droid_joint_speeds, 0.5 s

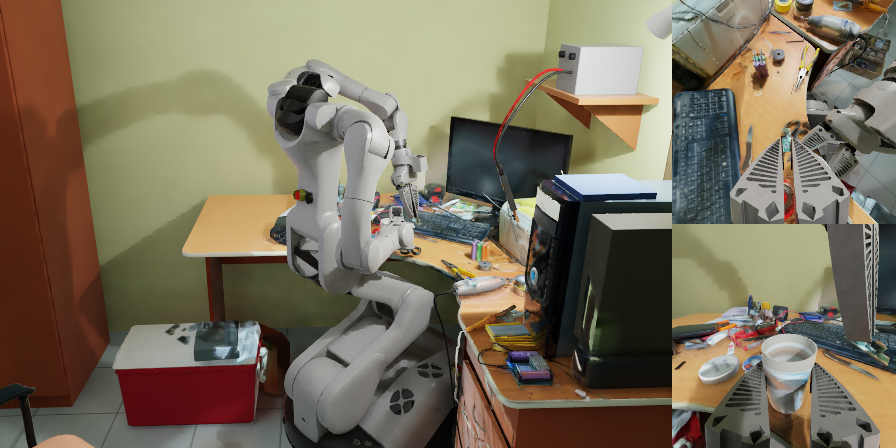R joints -110 -13 -22 -117 -8 -17 30, 151 121 51, 55 76 -35, 81 -59 0, 78. L joints -24 44 120 -112 -69 48 -26, 207 63 132, 3 -29 -96, -99 -14 1, 14. Base. Camera -1289 -1385 848, 58 74 -34, 78 -62 0

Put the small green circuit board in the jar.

[0.00, 0.00, 0.00, 0.00, 0.00, 0.00, 0.00, 0.69, -0.13, -0.18, -0.11, -0.19, -0.28, 0.64, 0.19, 0.94, 0.000, 0.000, 0.000]
